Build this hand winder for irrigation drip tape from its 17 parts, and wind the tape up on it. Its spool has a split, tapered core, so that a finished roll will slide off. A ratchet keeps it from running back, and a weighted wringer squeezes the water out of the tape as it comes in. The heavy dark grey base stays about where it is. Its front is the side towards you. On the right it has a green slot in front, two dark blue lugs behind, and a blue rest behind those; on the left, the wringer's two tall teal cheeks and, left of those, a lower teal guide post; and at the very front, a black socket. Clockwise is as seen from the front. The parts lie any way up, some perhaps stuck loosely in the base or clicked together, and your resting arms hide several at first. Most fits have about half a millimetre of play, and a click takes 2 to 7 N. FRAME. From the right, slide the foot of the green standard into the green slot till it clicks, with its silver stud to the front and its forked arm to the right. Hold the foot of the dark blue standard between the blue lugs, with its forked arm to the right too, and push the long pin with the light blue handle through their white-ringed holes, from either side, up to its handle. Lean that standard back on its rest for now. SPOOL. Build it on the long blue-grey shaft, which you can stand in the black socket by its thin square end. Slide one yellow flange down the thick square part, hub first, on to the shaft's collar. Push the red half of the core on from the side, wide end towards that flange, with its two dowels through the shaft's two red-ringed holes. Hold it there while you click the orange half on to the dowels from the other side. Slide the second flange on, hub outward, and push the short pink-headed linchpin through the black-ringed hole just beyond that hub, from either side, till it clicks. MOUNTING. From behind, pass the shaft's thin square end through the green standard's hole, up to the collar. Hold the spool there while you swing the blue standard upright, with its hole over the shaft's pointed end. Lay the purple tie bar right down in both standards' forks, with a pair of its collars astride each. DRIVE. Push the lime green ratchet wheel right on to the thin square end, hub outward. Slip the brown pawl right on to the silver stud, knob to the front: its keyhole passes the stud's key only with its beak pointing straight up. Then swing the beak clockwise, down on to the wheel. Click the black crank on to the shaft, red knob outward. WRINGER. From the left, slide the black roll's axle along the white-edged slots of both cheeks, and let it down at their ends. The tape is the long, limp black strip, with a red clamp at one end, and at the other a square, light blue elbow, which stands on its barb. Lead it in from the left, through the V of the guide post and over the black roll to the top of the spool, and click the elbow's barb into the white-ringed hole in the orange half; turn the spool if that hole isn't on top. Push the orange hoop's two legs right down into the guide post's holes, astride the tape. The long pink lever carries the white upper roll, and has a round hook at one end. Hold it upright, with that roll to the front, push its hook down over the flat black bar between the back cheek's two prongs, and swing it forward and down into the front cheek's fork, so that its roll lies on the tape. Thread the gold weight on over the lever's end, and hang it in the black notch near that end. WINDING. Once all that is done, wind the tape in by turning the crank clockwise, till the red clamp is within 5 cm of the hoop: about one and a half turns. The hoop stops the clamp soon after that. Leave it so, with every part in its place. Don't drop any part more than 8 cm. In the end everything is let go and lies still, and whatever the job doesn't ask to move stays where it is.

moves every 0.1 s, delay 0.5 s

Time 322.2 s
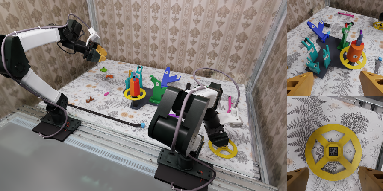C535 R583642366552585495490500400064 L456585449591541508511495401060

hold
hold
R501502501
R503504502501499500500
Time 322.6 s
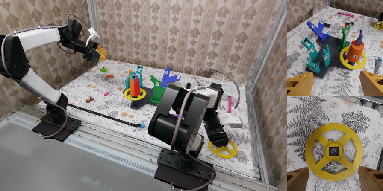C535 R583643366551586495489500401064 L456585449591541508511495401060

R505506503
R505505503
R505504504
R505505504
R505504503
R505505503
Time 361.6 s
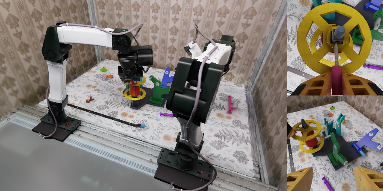C535 R543589416444544570578501562053 L493603417508584553599487505012

hold
hold
hold
L501500501500501499490
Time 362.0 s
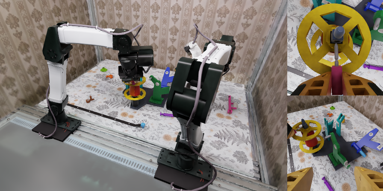C535 R543589416444544570578501562053 L493603418508584554599488505012

L503498502500502498490
L502500503500503499490
L501502504500503501490
L501502504
L501502503
L501502502
L501502502
L501502502
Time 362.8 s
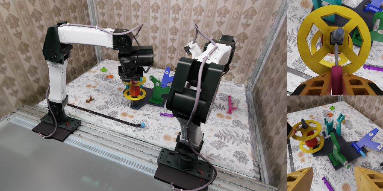C535 R543589416444544570578501562053 L493603418508584554599488504012

L501501502
hold
hold
hold
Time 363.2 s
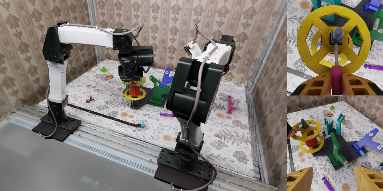C535 R543589416444544570578501562053 L493603418508584554599489503012

hold
L499498500
hold
hold
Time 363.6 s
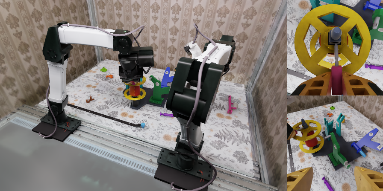C535 R543589416444544570578501562053 L494604418508583554599490501012

L499498500
L499498500
L499498499
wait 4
L500499501501500499490
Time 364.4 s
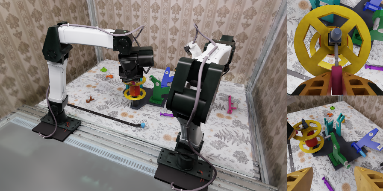C535 R543589416444544570578501562053 L494604419508583554599489502012

L501498503502500498490
L501497505
L502497508
L502497510
L502498510
L502498509
L502498509
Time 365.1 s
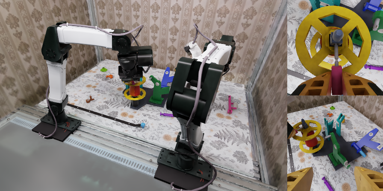C535 R543589416444544570578501562053 L493604419509583554599488502012

L502498509
L501498510
L501498511
L501498511
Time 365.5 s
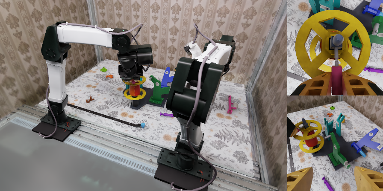C535 R543589416444544570578501562053 L493603421509583555599487502012

L501498511502500500490
L500498512503499500490
L500498510
L500497510504499501490
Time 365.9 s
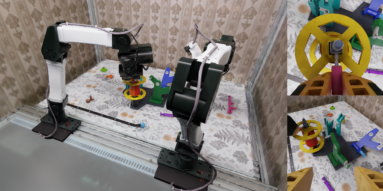C535 R543589416444544570578501562053 L493603423510583555599487502012

L499496511505499501490
L499496513505499501490
L498495515506499501490
L498494516507498501490
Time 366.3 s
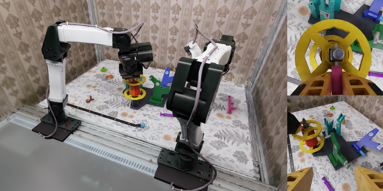C535 R543589416444544570578501562053 L493603425509583555599487503012

L498493517508498501490
L498492517509498501490
L497492519509497501490
L497491521510497501490
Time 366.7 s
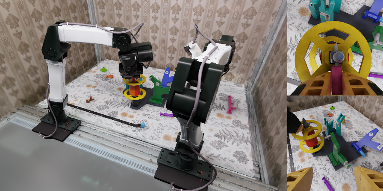C535 R543589416444544570578501562053 L493603426509583555599487503012

L496490523511497501490
L496489526512496501490
L496488528513496501490
L495487530514495501490
L495487532514495501490
L494486534515494501490
L494485536516494501490
L500500500500500500490
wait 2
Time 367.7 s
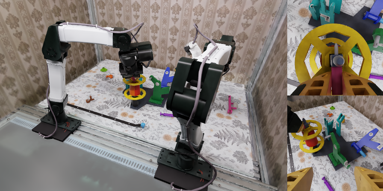C535 R543589416444544570578501562053 L493603426509583555599487503012

L499500502
L499500502501500500515
L499500502501500500515
L500500502501500500513
L501499501
L501499501
L502499501
L501499500
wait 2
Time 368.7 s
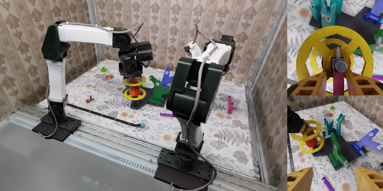C535 R543589416444544570578501562053 L493604427509583555599487503025

hold
hold
L495489496500499502500
L490479493500499505500
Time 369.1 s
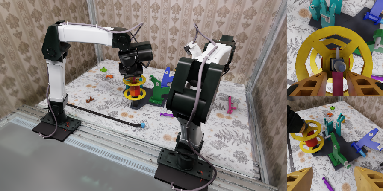C535 R543589416444544570578501562053 L493603427509583555599487503025

L494468491500499502500
L499464489500499500500
L498481489
L496496492499499505500
L495509495499499507500
L497510496499499507500
